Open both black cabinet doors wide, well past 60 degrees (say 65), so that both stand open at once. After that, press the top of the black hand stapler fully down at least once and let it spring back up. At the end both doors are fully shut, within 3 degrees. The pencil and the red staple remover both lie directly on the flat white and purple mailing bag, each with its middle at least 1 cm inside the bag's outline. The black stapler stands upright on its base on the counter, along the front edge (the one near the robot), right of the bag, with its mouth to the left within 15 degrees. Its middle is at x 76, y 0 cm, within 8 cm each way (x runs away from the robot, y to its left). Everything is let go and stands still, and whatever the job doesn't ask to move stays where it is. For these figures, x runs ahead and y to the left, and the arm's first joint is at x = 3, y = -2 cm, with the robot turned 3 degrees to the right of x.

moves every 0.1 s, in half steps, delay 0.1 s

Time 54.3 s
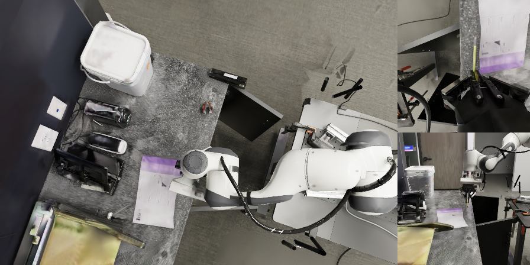C580 R488795264491600498405492529007e609694259

R406516447493514523493
R401514444493516523493
R399514445494516525493
R402520446493514523493
R410526452492514522493
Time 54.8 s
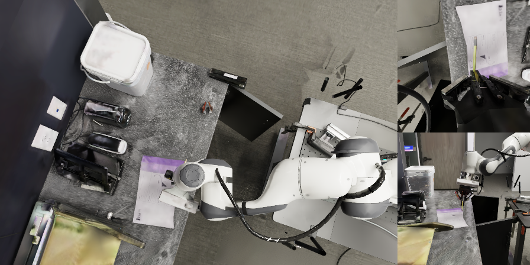C580 R476795254480598497408482535007e606701256

R425528466494512519493
R441536482494510515493
R455540492495508510493
R463540497494508508493
R466538499494508508493
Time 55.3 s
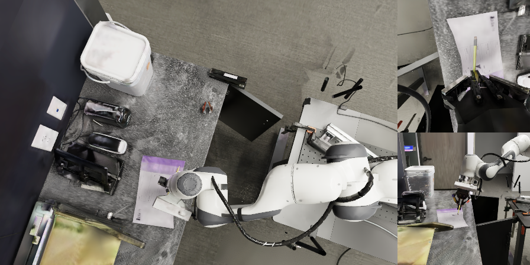C580 R470800249476597497410478537007e603708254

R468530500494508508493
R471528501496506508493
R473528501496506508493
R473526503496506508493
R475526502496506508493
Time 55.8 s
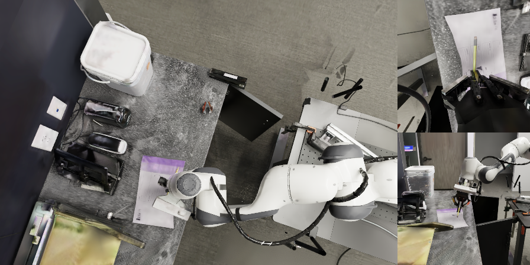C580 R470803249475597497410478537007e602711254

R475524502496506508493
R475522502496506508493
R475518502496506506493
R475516502496506506514
R475514502496506506512
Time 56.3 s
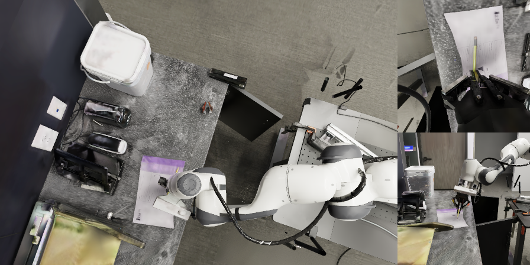C580 R469805249475597497410478537007e602712254

R477512501496506506512
R479512501496506506500
R480512503496506506500
R484508503497504505500
R488502502
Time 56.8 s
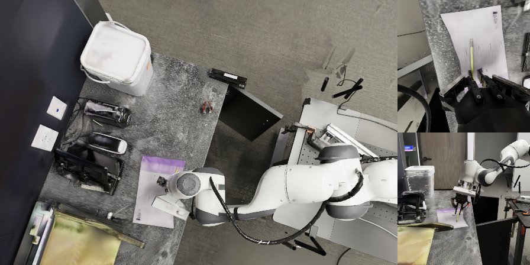C580 R467807249473596496411477539019e602715254

R494496500
R497494499
R501496497
hold
R504500499
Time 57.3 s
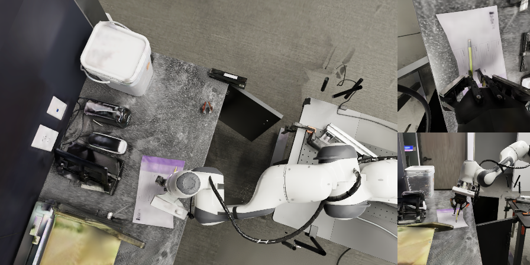C580 R466807249472596496411476540019e601716254

R504500499
R504500499
R504500499
R504500499
R504500499
R504500499
R504500499
hold
R504500501
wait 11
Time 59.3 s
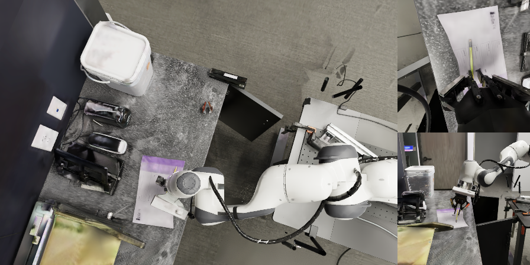C580 R467806249472596496411476540019e601715254

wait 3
R498478501501498497500
R498456501505496496500
R507436515508494493500
R516426528513492487500
R530444553516490484540
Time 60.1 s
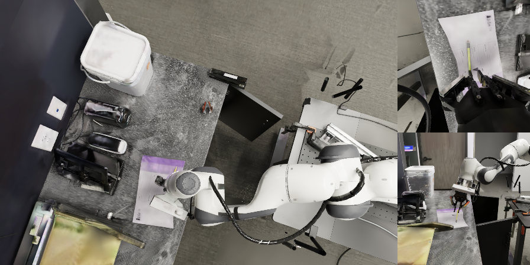C580 R467798251474596498410477538020e602712255

R540466575516490484540
R544488587516490484540
R552502592516490484538
R556506593516490484530
R560504592516490484522
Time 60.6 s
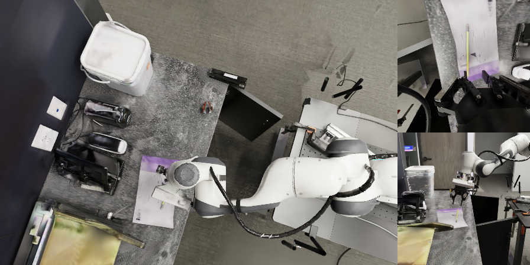C580 R472796264479598503408479532054e604706257

R550498568513492487514
R550496568513492487505
R549494572513492487500
R553496584515490487500
R544496570511492488500
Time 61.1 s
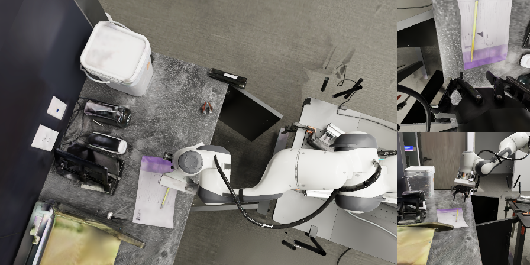C580 R480796278485598509405483527067e606701260

R545494571511492488500
R546494575513492487500
R549494585515490487500
R542494568511492488500
R542494570511492488500
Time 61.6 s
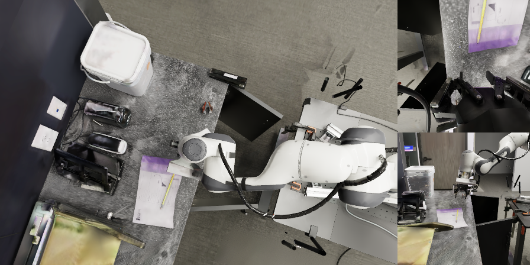C580 R487797292489598514404486523067e608697263

R544494576513490487500
R549494585515490487500
R539492567511492490500
R540492571511492490500
R540492575511492490500
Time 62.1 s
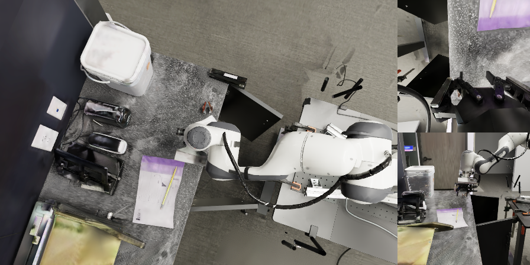C580 R495797306495598520402491519067e610694267

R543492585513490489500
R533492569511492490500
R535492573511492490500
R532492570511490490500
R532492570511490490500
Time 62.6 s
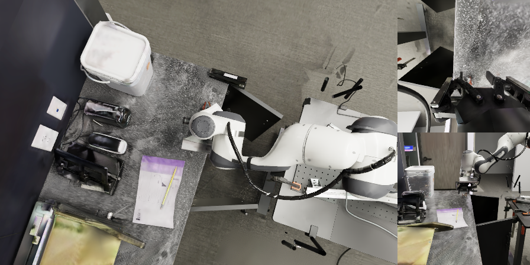C580 R502797319499597525401495514067e611692269

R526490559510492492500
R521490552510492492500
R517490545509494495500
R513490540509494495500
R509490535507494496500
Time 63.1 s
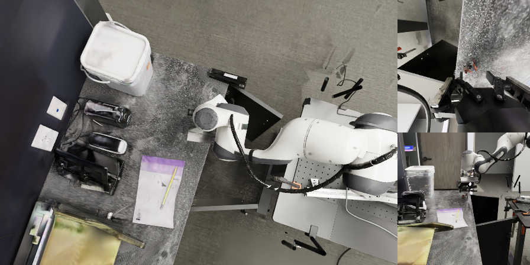C580 R506797326502596529401499512067e612691271

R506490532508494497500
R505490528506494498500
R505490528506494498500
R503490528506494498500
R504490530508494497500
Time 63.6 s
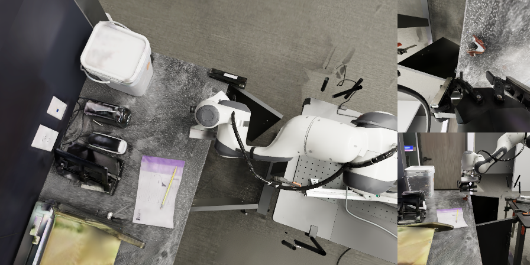C580 R508797330503595530401500511067e612691272

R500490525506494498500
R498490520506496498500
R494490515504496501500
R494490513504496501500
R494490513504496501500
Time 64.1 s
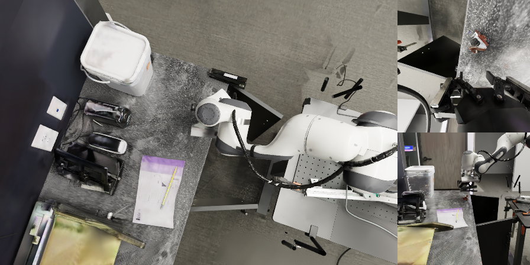C580 R509797331504595530401500511067e612691272

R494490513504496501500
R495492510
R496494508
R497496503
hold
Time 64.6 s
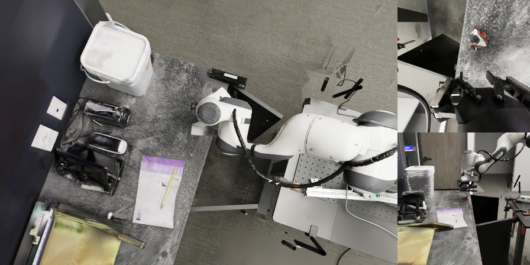C580 R509796333503595532400500509067e612691272

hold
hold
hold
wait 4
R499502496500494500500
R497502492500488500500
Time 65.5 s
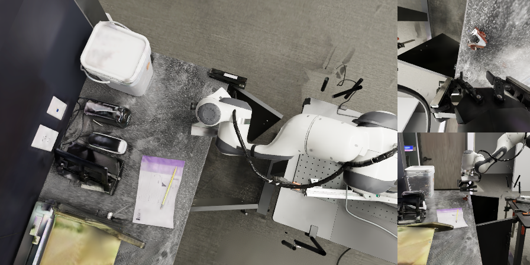C580 R508796332502595532400500508067e612690272

R496502482500476500500
R499504473499466498500
R503504463499456498500
R507500458497452499500
R508498455497448499500
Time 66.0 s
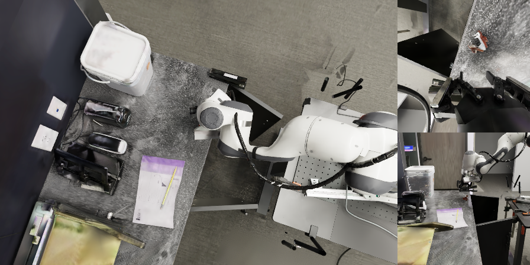C580 R506797329496594534401500487067e613689271

R512496454496448499500
R512496454496448499500
R513496456496448499500
R511496458496446499500
R512496460496448499500
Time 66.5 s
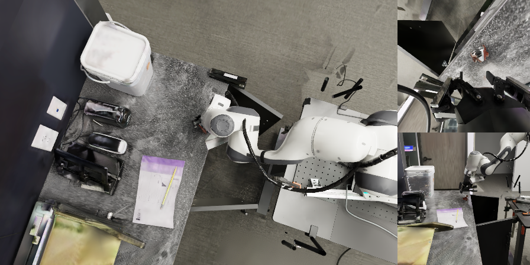C580 R505797322486594531411501455067e617684271

R511494471496462499500
R511494475496466501500
R509494476496468501500
R509494476496468501500
R509496476498470501500
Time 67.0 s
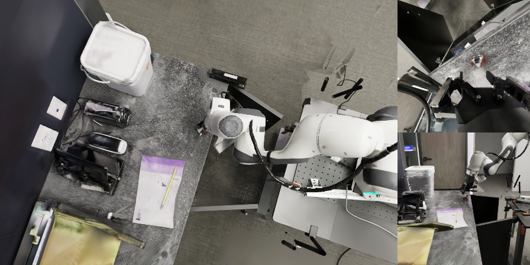C580 R505797317479594526424501435067e619681273

R507494477498470501500
R507494483498478501500
R508494487498482501500
R507494489498486501500
R508494491496488501500
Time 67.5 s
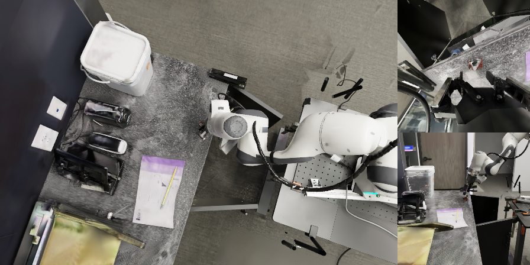C580 R505797314476594523434501425067e621680274

R506494494496492501500
R507494496496494501500
R506494498
R506494498
R506494498
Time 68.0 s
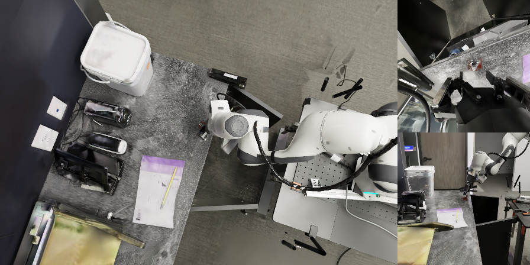C580 R505797313475595521437501423067e621679275

R506494500
R504496501
hold
hold
hold
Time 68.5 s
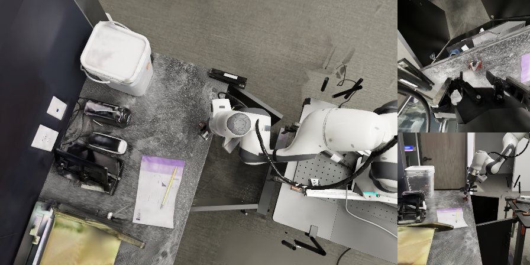C580 R506796313475595520437500422067e622679276

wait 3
R494518500
R488534502
R488548502
R486558503
R487556504
R485548507
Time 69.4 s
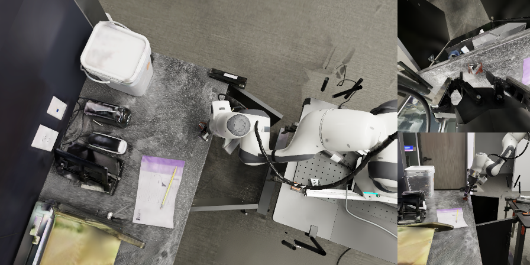C580 R506801312475595519438499422067e621680277

R484536509
R484526509
R482518510
R482514510
R482512510
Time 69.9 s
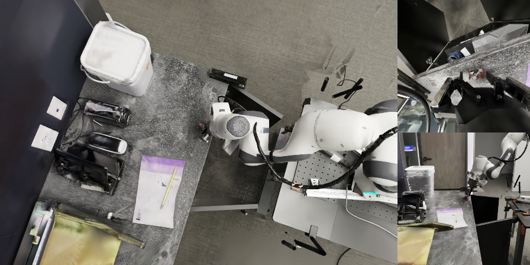C580 R507805312475595518438499422067e619682277

R482512510
R482512510504504501460
R484512509504504501460
R487510504503504501460
R492506501502502499460
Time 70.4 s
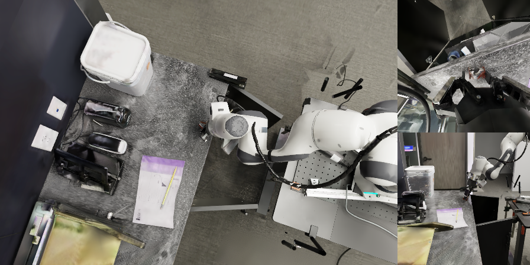C580 R505807313475595520437500422048e618684277

R496502499500502500460
R502502499500502500461
R506504500499502498469
R509504501499500498475
R508504499499500498475
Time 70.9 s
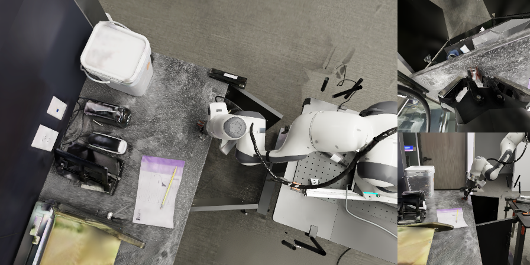C580 R503806313474594521437499423025e618684277

R508504499499500498475
R508504499
R508504499
R508504499
R508504499
R508488499
R508472499
R508448499
R508424499
R506426500
R508436497
R507454496
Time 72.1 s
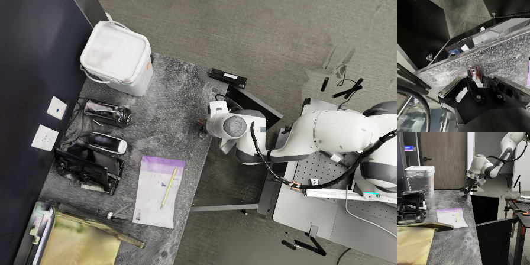C580 R503800314475594522436500423025e619683276

R508468493
R508474491
R508474491
R508476491
R506480492
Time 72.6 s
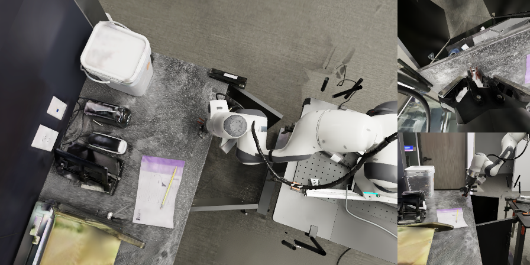C580 R504798314475594521436500423025e620681276

R504488494
R504496499
hold
R498506501
R496504501
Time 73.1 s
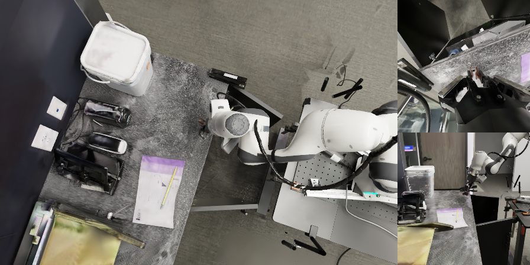C580 R505796313475595520437500423025e622679276

R494504500
R494502500
R494502502
R494502502
R494502502
R494502502
R494502502
R494502502
R494502502
R494502502
R494502502
R494502502
R496502501
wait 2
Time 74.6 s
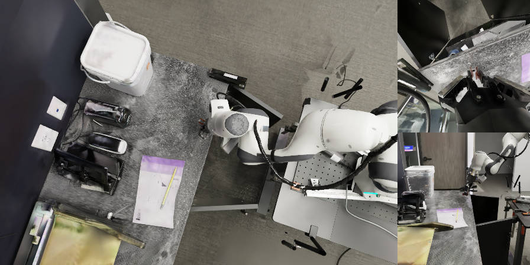C580 R505797313475595520437500423025e621680276

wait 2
R485498486501496502490
R471498470501494502490
R451500449501488502490
R438500434503484501490
R437502432503484501490
R436504433502484499490
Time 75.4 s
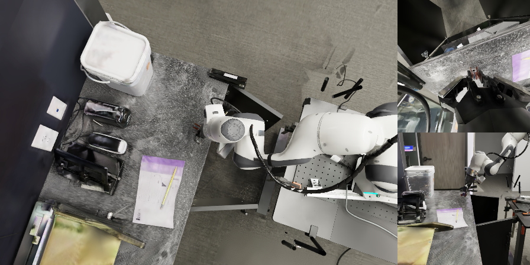C580 R496796304471594518443498418025e618683274

R436504435502484499490
R434502435503484497490
R434502434503484497490
R431502432503484497490
R431502432504484499490
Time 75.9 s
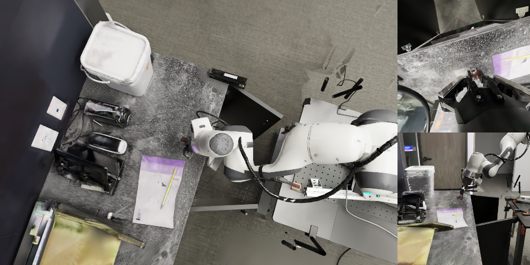C580 R485796292468594515450497413025e613689271

R430502435504484499490
R430504435504484499490
R430504435504484499490
R428502435504484499490
R430502435504484499490
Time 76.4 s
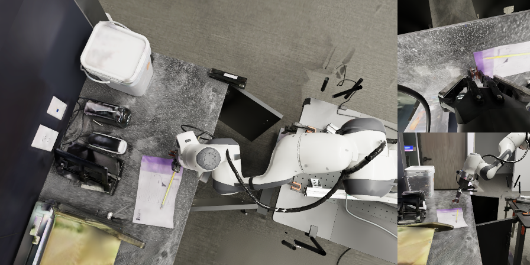C580 R472796278465593512459496409025e608698268

R441502448504486499490
R448512456504488499490
R455520466503490497490
R467520477503494497490
R479526486
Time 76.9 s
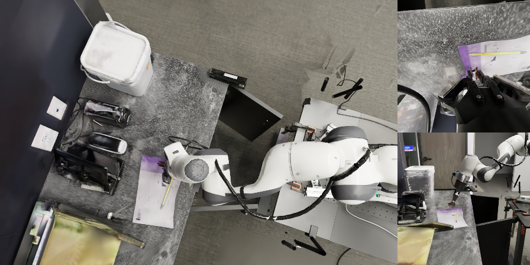C580 R464797270464593510466497406025e604708265

R487528494
R494528496
R497524497
R499520496
R499516496
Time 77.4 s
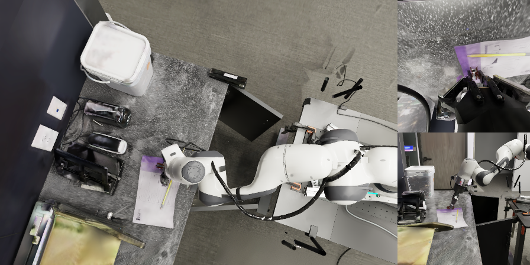C580 R462803269464593510466497406025e602714264

R499512496
R499510496
R499508496
R499506496
R499504496
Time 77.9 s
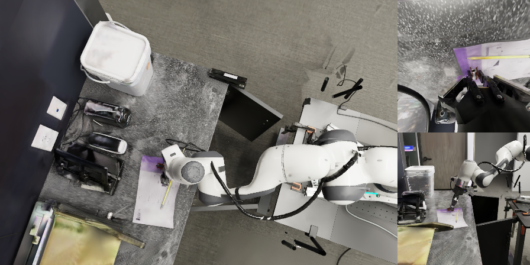C580 R462805269464593510466497406025e601716264

hold
R499502498
R499502498504498499535
R499502498504498499535
R500502500504500499535
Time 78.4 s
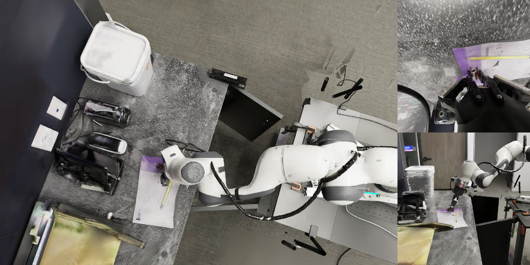C580 R462805268464593510467497406036e601716264

R501502504504500499528
R502500506504500499520
R502498506502500499512
R501498504
R503498503
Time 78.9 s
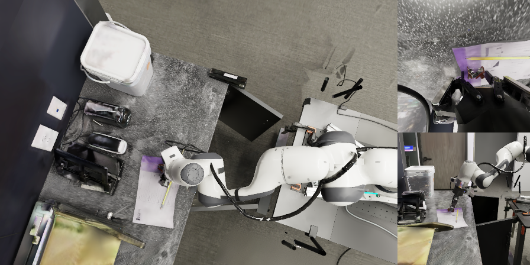C580 R462806269464593511468498405060e601717264

hold
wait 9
R502478499
R504456499
R506424500498502494500
R511402503497502491500
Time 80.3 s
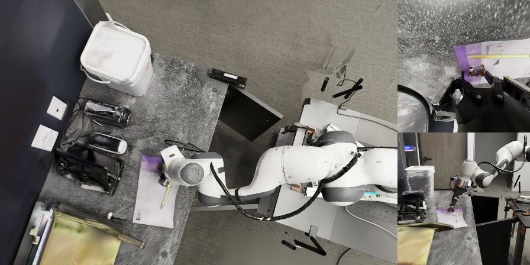C580 R461802269464593512467499406060e602715264

R527412523494500489500
R537432542492500490500
R552466561492498490500
R563492570492496488500
R570502570492496488500
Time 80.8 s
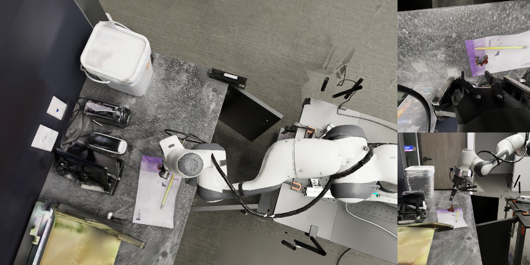C580 R467790280470594512465501406060e605706268

R554502541491496492500
R552498535492496494500
R552496535492496494500
R556494547492496494500
R544494536492496496500
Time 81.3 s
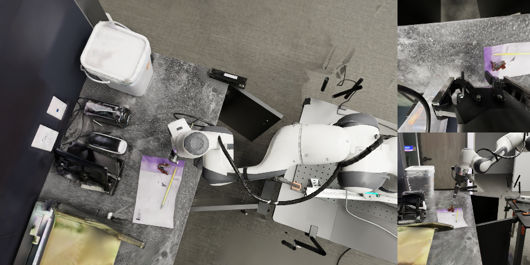C580 R476791292476596511465502407060e608699274

R546494542491496497500
R548494543491494497500
R553494552491494497500
R540492537493496498500
R541492541493496498500
